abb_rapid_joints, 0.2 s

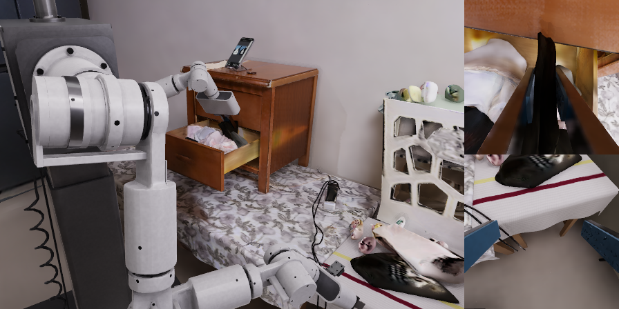R joints -100 77 102 -97 24 44 -14, 509 -431 93, 73 -1 -69, 0 -100 2, 94. L joints -129 -96 124 -77 11 91 -59, 660 335 299, 55 18 -82, 43 -90 9, 17. Torso joints 85. Base. Head 23 46. Camera -100 -846 778, 50 77 -40, 84 -54 0
T_ROB_R: MoveAbsJ [-99.7,76.7,102.0,-96.9,24.0,44.1,-14.3], vmax, fine, tool0;
T_ROB_R: g_MoveTo 94.0;
T_ROB_L: MoveAbsJ [-128.6,-96.3,124.3,-77.2,10.9,90.6,-59.2], vmax, fine, tool0;
T_ROB_L: g_MoveTo 17.1;
Set_torso [85.0];
Set_base [0.0,0.0,0.0];
Set_head [22.9,45.7];

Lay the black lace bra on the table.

T_ROB_L: MoveAbsJ [-128.9,-96.6,124.4,-79.3,10.8,92.9,-58.9], vmax, fine, tool0;
T_ROB_L: g_MoveTo 7.7;
Set_head [22.8,45.7];
